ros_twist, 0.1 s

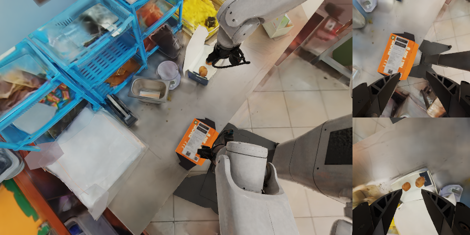R 403 -286 173, 3 -22 -97, 53 83 -17, 43. L 276 90 175, 5 -20 -98, -97 -24 0, 70. Camera 392 191 770, 11 -26 -96, -91 -41 1

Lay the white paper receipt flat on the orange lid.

finished: true
